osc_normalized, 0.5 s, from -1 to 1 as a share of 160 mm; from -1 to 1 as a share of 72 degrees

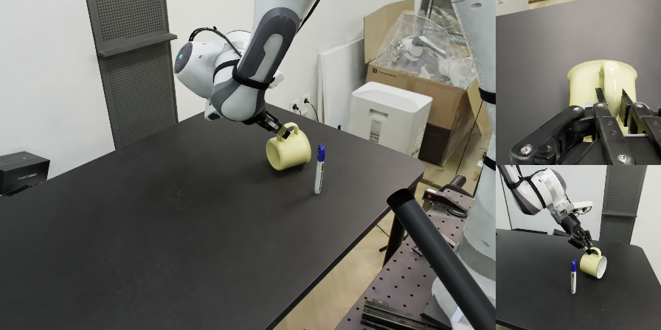R 530 -172 107, -25 -69 -68, -94 33 1, 17. Camera -18 611 624, 54 -64 -54, -76 -65 0

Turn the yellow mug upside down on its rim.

[-0.002, 0.000, 0.000, -0.001, 0.003, -0.001, 1.00]
